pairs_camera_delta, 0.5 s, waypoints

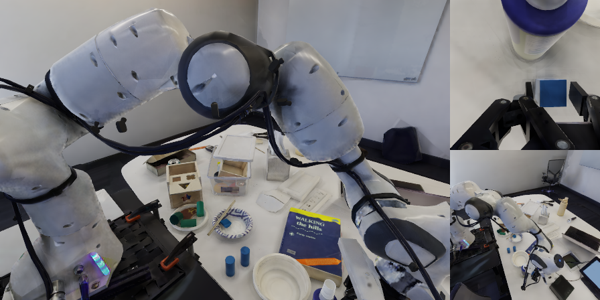R 290 392 519, -33 82 47, 16 -45 88, 47. Camera 647, -2 -89 -45

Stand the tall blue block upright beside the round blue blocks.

position x=-1 y=+4 z=+5 rotation rx=+0.0 ry=-0.2 rz=-0.3 grip=-1
